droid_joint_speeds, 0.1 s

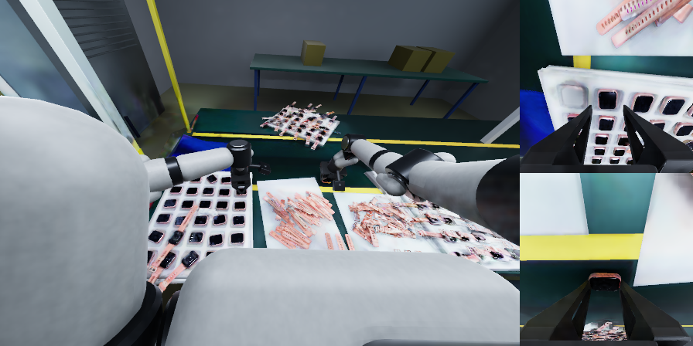R joints -46 17 -27 -39 -134 -61 -1, 596 -275 14, 21 0 -98, 1 100 0, 43. L joints -41 38 -59 -111 -29 66 -77, 479 115 74, 0 0 -100, -99 -15 0, 49. Torso joints 537. Base. Camera 60 56 577, 70 -2 -71, 1 -100 4

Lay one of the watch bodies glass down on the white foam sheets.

[0.00, 0.00, 0.00, 0.00, 0.00, 0.00, 0.00, 0.37, 0.03, -0.03, 0.00, 0.01, -0.03, -0.01, 0.05, 0.45, 0.000, 0.000, 0.000, 0.00]
